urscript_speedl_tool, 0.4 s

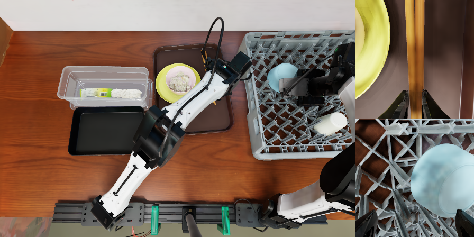R 404 656 335, -6 92 39, -2 -39 92, 69. L 128 723 370, -3 92 38, 99 -2 12, 12. Camera 792, 0 94 33, 100 0 0

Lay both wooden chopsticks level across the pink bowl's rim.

speedl(in_tool([0.000, 0.006, -0.024, 0.00, -0.01, 0.00]), a=5) # right
rq_move(58) # right
speedl(in_tool([-0.017, -0.127, -0.018, 0.08, -0.08, 0.03]), a=5) # left
rq_move(255) # left
